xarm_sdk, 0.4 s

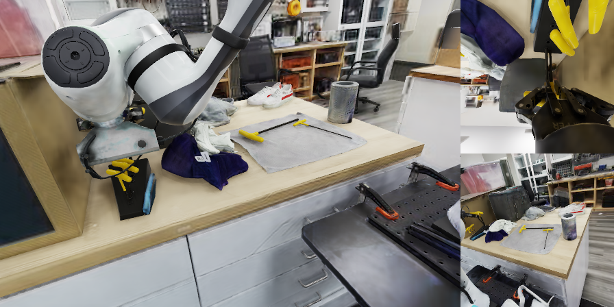R 518 605 171, 84 0 -54, 0 100 -1, 18. Camera -104 561 374, 82 -33 -47, -40 -91 -6
arm.set_servo_cartesian([517.9, 604.7, 170.5, -179.4, 57.7, -179.7])
arm.set_gripper_position(175)

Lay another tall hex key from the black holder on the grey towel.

arm.set_servo_cartesian([520.0, 608.3, 170.2, -181.2, 58.5, -181.2])
